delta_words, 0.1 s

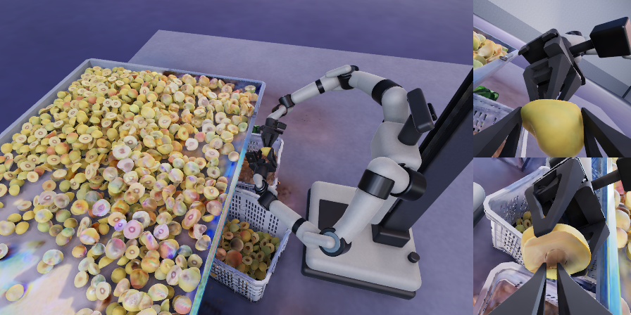R 140 920 896, -18 51 -84, -92 -39 -4, 10. L 133 909 871, 25 -20 95, 81 -49 -32, 56. Camera 1399, 0 74 68, 100 -1 0

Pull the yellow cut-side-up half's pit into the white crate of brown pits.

R right 4 up 6 away 2 tipnear 1 ccw 1 close 1 L right 5 up 4 away 5 tipaway 1 cw 1 close 2
